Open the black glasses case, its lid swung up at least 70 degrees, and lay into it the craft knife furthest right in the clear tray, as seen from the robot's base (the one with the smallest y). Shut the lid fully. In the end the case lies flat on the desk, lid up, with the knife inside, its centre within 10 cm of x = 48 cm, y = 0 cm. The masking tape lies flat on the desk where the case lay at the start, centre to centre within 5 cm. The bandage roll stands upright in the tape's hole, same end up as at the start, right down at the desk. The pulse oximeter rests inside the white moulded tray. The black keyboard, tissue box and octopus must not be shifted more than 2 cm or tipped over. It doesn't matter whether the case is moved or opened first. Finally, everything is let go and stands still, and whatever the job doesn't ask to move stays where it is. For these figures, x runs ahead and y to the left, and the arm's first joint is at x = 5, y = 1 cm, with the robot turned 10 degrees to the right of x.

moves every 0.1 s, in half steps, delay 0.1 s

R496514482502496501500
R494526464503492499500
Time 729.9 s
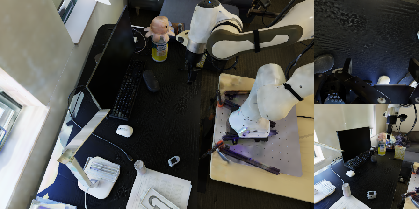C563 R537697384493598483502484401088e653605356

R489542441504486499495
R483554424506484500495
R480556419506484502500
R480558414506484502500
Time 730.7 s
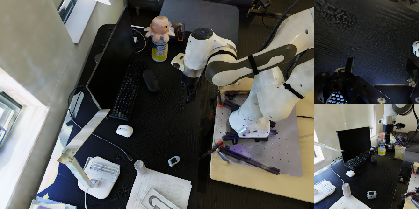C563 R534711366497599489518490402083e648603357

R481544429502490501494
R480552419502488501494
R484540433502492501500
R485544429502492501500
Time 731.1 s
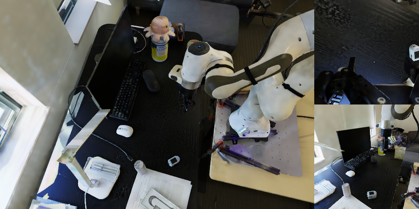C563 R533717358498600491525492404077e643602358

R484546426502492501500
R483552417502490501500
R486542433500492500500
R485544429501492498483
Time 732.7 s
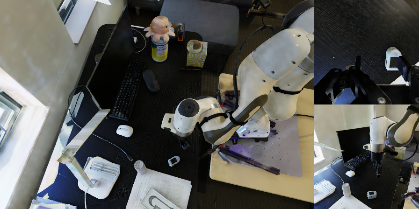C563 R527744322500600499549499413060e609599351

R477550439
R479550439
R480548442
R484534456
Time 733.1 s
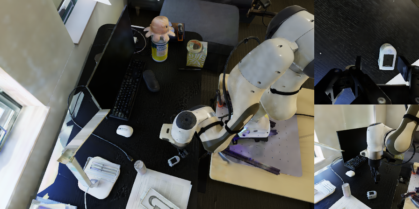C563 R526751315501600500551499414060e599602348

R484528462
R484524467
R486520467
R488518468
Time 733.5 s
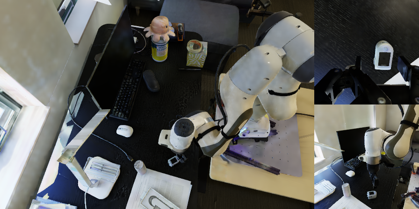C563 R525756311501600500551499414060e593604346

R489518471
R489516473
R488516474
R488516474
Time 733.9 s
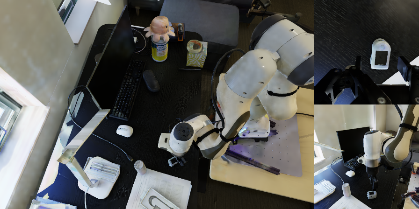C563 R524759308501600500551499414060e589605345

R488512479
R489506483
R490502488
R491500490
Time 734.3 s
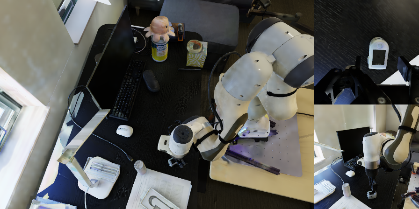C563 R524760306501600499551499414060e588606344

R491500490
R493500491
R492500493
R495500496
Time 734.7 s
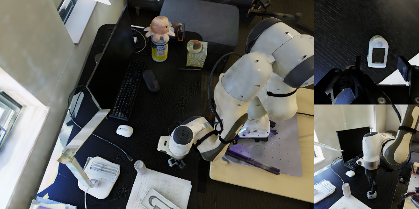C563 R524760305500600500551499414060e587606344

R496500499
hold
hold
hold
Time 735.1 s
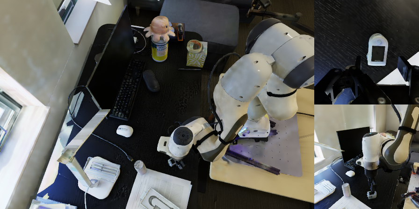C563 R523760305500600500551500414060e587607343

hold
R503518499
R504534499
R507556498
R507570498
R504570499
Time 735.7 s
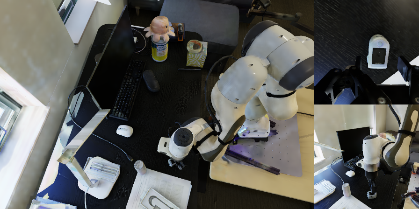C563 R523764305499600500551500414060e584609342

R503564499
R498548499
R496536499
R496518499
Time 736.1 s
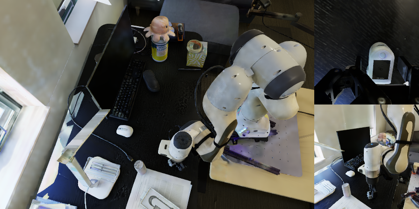C563 R524774305500600500551500414060e576613339

R497506497
hold
R498496499
R500496500502500501460
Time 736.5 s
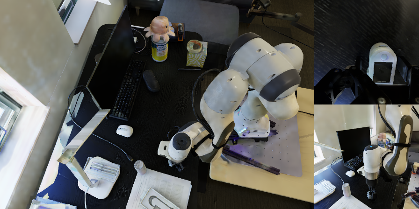C563 R524776305500600500551500414060e574615338

R502496501502500501460
R502496501502500501460
R502496501500500500460
R501496503501500498464
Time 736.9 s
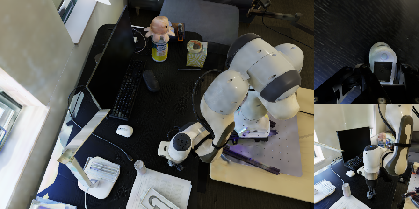C563 R524776305500600500551500414036e575615338

R501496503501500498464
R501496503501500498464
R501496503
R501496503
R501496503
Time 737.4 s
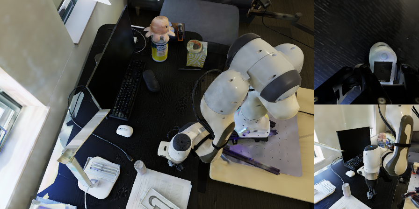C563 R524776305500600500551500414036e575615338

hold
R502472501
R502448501
R498412487497502501490
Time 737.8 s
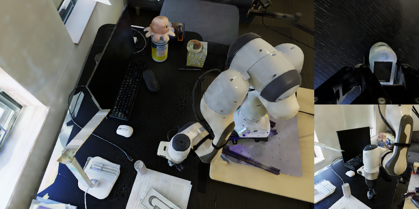C563 R524775305501600501551501414036e576614338

R495384473497506501490
R493394455497520501490
R493416442499534502490
R490452426497546501490
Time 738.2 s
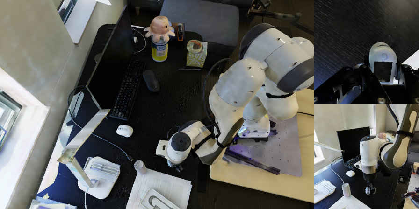C563 R522760301500600501544501410036e584609341

R490482409497552501490
R486498397496554499490
R481508393496556499490
R474514393497558497490
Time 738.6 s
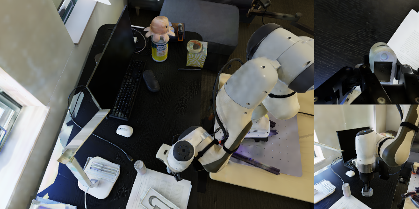C563 R521755290499600501522502403036e587607339

R470520394497558497490
R468522393497558497490
R469522391499556497490
R469522391499556497490
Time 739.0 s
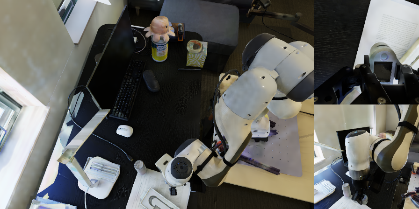C563 R517755275499600501490501400036e584611332

R469520391499556497490
R470522394497558497490
R469526396497558497490
R472544411499548497490
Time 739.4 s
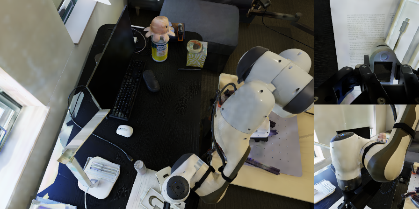C563 R514754262499600501466501406036e581615326

R477556428499536497490
R482564443499526497490
R485558459499520497490
R487554470498512499490
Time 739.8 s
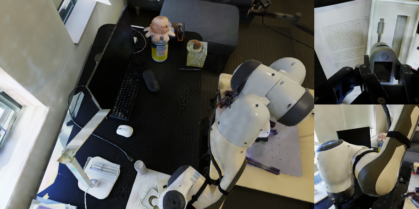C563 R512759253500600501450501413036e578621320

R489548477498508499490
R492544482
R493540483
R493540483
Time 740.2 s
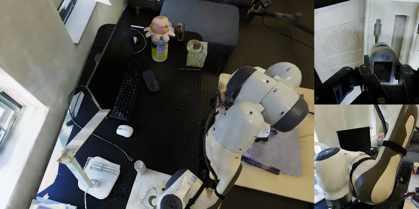C563 R511763252501600502448502415036e576624317

R493540483
R493540483
R493536483
R495532483
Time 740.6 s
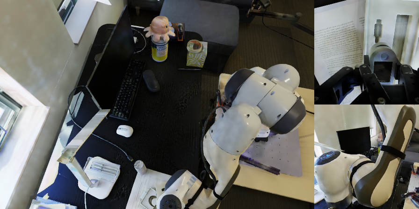C563 R511766252501600502448502415036e575626316

R495526483
R495522483
R495520483
R495520483
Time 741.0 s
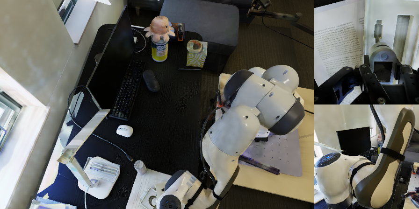C563 R511767252501600502447502415036e574627316

R495520485
R497516490
R498508495
hold
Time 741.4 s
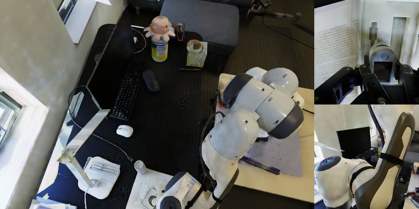C563 R511770250500600501446501416036e574628314

R497496501
R499494502
R501496503
R503496503
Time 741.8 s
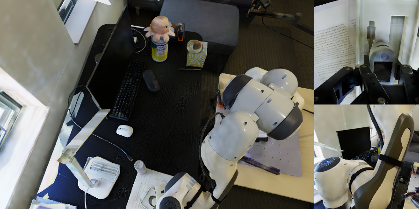C563 R510770250500600500446500416036e574629313

R503496503
R503496503
R503496503
R503496503
R503496503
R503496503
R503496503
R503496503
R503496503
R503496503
R503498503
R503498503
R503500503
R503500503
R503500503
hold
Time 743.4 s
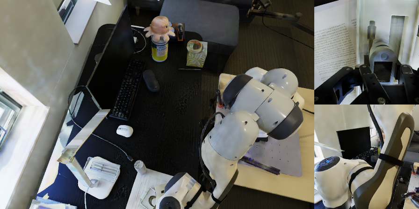C563 R510770250500600501446501416036e574628314

hold
hold
hold
hold
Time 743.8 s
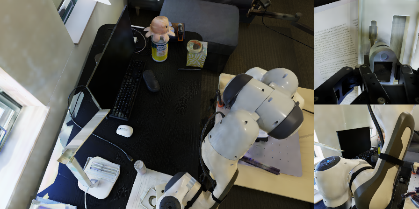C563 R511769250501600501446501416036e574628314

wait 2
R499500497500500500515
R499500497500500500515
R499502497500500500515
R498502499500500500510
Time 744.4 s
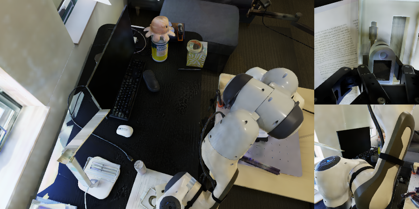C563 R511769250501600501446501416046e574628314

R498502499
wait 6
R498476499
R498452499
R499410510
R499376521
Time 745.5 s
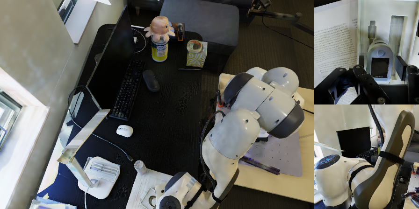C563 R510766250500600500446500416051e575626316

R499386551500504500500
R502412577500508500500
R505444599500510500500
R509474582502508501500
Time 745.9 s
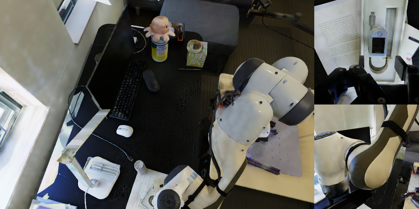C563 R508750256500600500444500417051e580618322

R506490585502508501505
R502498584499508502505
R499500593499510504505
R496500575499508504500
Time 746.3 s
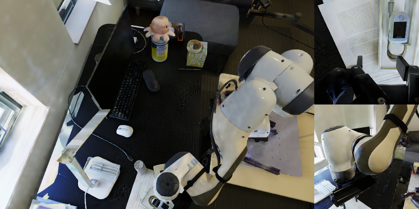C563 R508750269501600501441501419056e582614328

R497496580499508504500
R498494582497508503500
R497494590497510503500
R496492575499508504500
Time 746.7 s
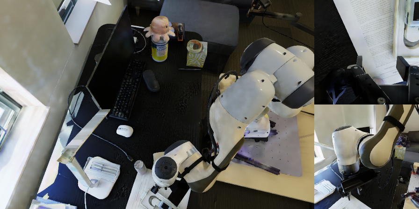C563 R507750279501600500438501421056e583612331

R497492580499508504505
R497492580499508504505
R496492590499510504505
R497492573499508504500
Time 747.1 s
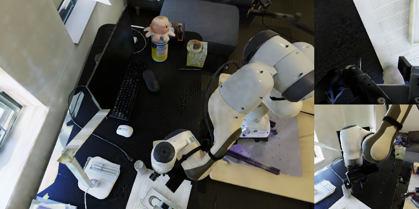C563 R506751291500600500435500424061e585610335

R496492575496508505500
R496492577496508505500
R496494588498510506500
R495492573499508504500
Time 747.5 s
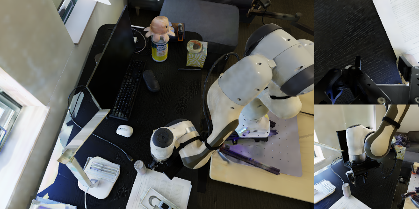C563 R505751304500600500431499427061e586608340

R496492575499508504500
R496490577499508504500
R494492587499510504500
R494492570499508504500
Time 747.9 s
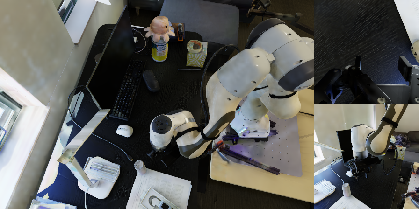C563 R504751315500600500429499430061e586607343

R495492575498508506507
R494492576496508505507
R492492587496508505507
R494492570499508504500
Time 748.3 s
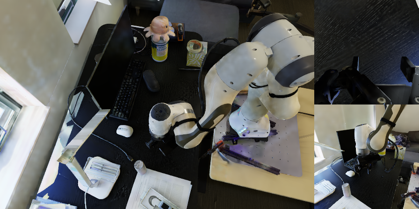C563 R503751326499600499426499433068e587606346

R493490574499508504500
R494492576499508504500
R493492585498508506500
R494492570498508506500
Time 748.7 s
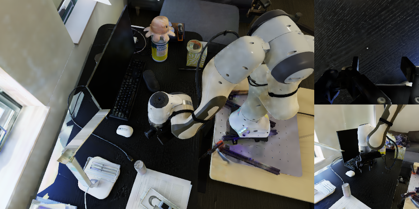C563 R501752338499600499423498436068e587606349

R493492574499508504505
R492492576499508504505
R491492586501510504500
R492492569501508504500
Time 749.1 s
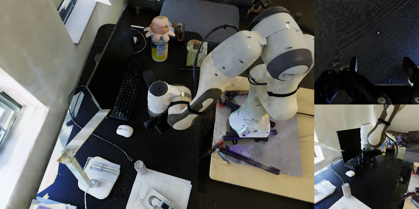C563 R500752350498600498421497439073e586606352

R491492573501508504500
R490494575499508504500
R486494586499510504500
R487496572501508504500
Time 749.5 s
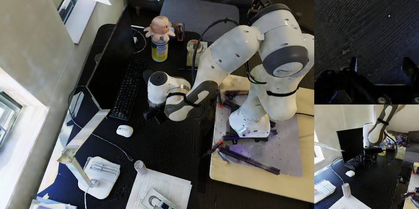C563 R500752363498600498418497443073e586606355

R483496577501508504515
R478498579501508504515
R475498589501508504514
R475500576501506503500
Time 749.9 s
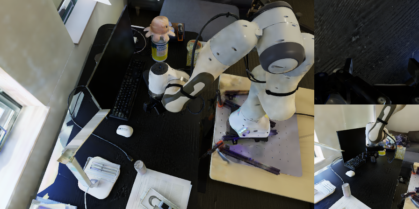C563 R500751373496600497416495446087e586606357

R474504580501508503500
R472508584502508501500
R471512594502510501500
R474512578503508499500
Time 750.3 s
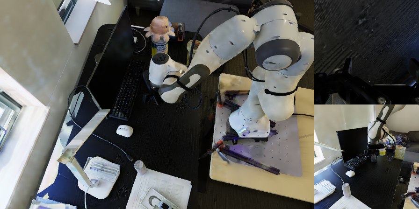C563 R499750384494600497414493449088e585606360

R475512582501508498500
R474512584501508498500
R473510594501508498500
R475510580501506498500
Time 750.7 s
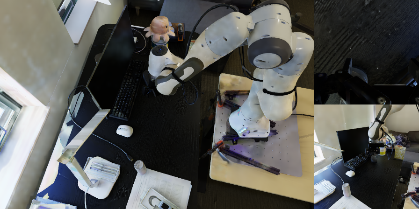C563 R498750396494600497412493453088e582608363

R474510584501508498500
R473510586501508498500
R474510597501510498500
R475512580501506498500
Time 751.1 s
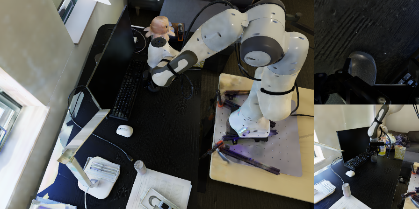C563 R496751407493600497410493457088e579610366

R475512587501508498500
R474514584501508498500
R475512582503508499500
R476512579503506499500
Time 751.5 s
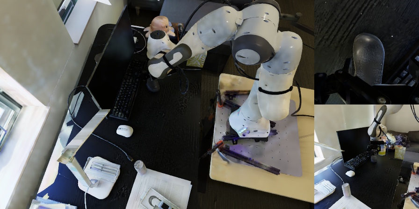C563 R495751418493600497408492461088e576612369

R478512560
R482520545
R482528534501502498500
R484532528
